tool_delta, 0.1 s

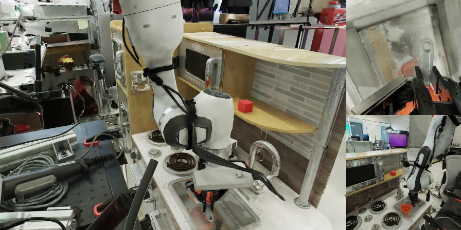R 99 531 515, -1 100 -3, -99 -1 -11, 18. Camera 534, 0 42 91, 100 0 0

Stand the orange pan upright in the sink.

R499487524501501499482
